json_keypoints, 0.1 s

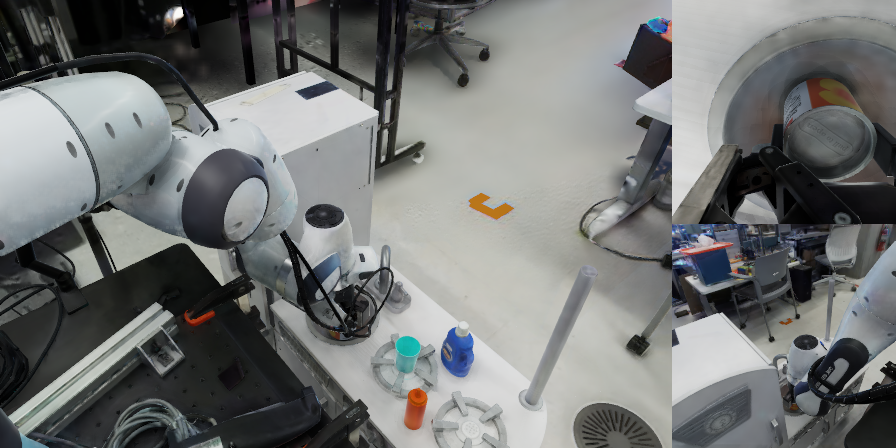R 595 231 -5, 16 5 -99, -33 94 0, 65. Camera 161 -345 913, 44 61 -66, 81 -58 0
{"arm": {"points": [576.0, 224.5, 113.1, 608.7, 190.8, -5.2, 580.7, 270.9, -5.3]}}

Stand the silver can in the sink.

{"arm": {"points": [576.1, 224.4, 113.1, 603.2, 206.6, -5.2, 586.3, 255.0, -5.3]}}
